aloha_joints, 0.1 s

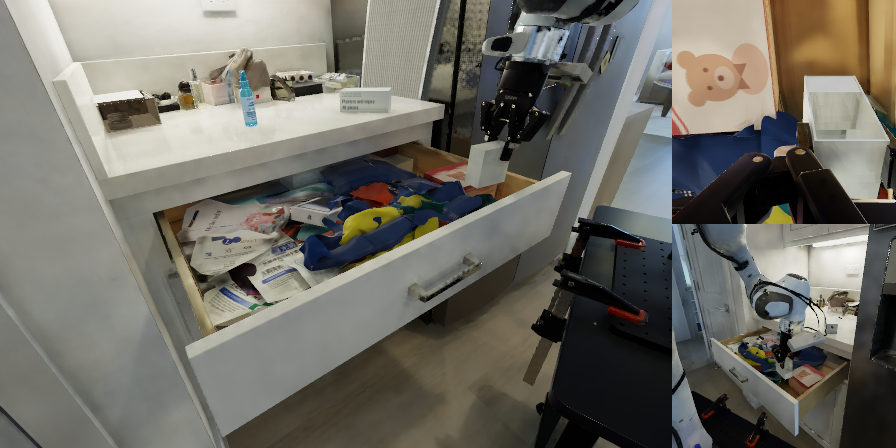R joints -27 -7 9 -156 26 149 -104, 387 -106 -35, 10 19 -98, -88 48 0, 38. Camera 249 602 194, 54 -67 -51, -79 -61 -5
[-0.478, -0.126, 0.152, -2.729, 0.448, 2.600, -1.809, 0.43]

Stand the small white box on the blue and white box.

[-0.477, -0.125, 0.151, -2.722, 0.447, 2.596, -1.803, 0.43]
